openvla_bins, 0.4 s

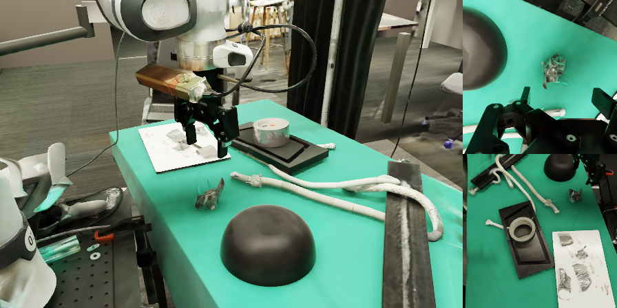R -49 -8 723, 1 89 46, -74 -30 60, 79. Camera 493, 0 -86 -50

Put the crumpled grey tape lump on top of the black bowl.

125 127 131 127 126 125 251
